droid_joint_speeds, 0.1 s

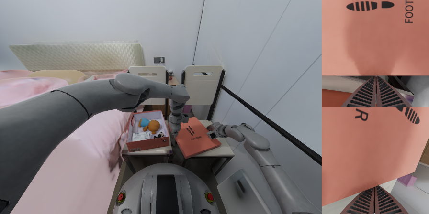R joints -61 -27 13 -107 -77 24 53, 566 -387 35, 69 -2 -72, 66 44 62, 0. L joints -39 -10 115 -54 -77 67 -28, 475 -77 42, -3 -1 -100, -95 -31 3, 0. Base. Camera 44 24 653, 81 0 -59, 0 -100 0

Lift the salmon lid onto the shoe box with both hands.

[-0.02, 0.04, -0.02, -0.06, -0.07, -0.07, 0.03, 1.00, 0.01, -0.14, 0.07, 0.21, 0.09, -0.01, -0.16, 1.00, 0.000, 0.000, 0.00]
